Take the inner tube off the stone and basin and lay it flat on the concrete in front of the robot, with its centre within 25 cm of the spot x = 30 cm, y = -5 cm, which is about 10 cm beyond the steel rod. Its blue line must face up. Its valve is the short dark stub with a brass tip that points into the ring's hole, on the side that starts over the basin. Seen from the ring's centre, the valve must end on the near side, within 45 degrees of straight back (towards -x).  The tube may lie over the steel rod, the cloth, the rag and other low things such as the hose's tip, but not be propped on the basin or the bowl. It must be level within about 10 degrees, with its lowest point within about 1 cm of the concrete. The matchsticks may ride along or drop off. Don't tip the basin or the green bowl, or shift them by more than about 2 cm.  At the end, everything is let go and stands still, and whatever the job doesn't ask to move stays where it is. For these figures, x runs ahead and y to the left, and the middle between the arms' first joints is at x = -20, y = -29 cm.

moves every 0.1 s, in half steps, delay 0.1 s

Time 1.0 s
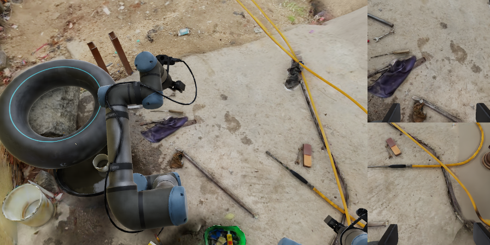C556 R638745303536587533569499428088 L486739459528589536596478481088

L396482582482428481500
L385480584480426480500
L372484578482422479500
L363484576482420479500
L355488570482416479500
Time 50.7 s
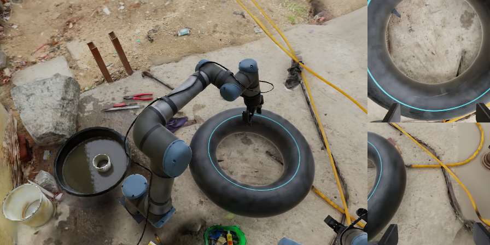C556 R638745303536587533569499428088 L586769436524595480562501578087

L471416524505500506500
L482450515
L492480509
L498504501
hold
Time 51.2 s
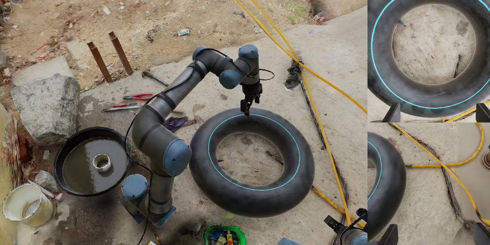C556 R638745303536587533569499428088 L582758439522596482562500578087

hold
L500504503
hold
hold
hold
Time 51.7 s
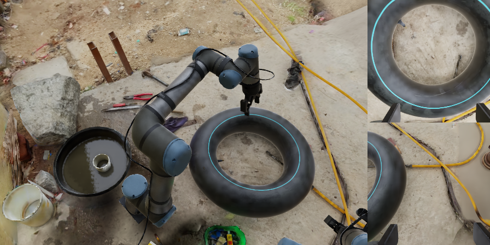C556 R638745303536587533569499428088 L582758439522596483562500578087

hold
hold
hold
hold
hold
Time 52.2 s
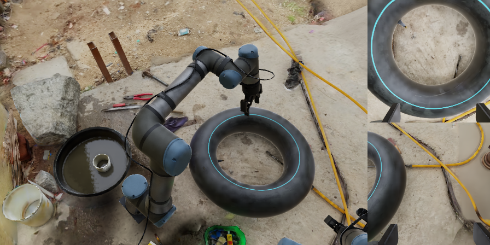C556 R638745303536587533569499428088 L582758439521596482562501578087

done
